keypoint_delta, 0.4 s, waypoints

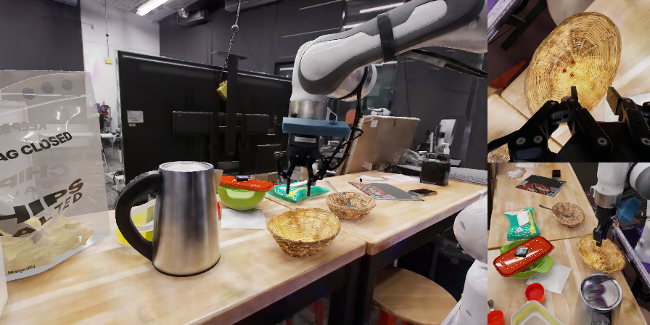R 144 169 599, -4 100 -2, -99 -4 14, 45. Camera 323, 1 17 99, 100 -4 0

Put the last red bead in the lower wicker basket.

R505496499506498503515503502
